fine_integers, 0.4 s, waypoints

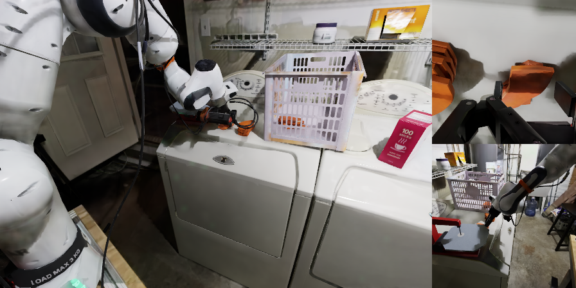R 715 115 20, 48 19 -85, -36 93 0, 63. Camera 44 -455 449, 62 58 -52, 67 -75 -4
71455,11468,1961,-4799,25564,1375,6281

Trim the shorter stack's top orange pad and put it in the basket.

71457,11468,1962,-4814,25562,1364,5728
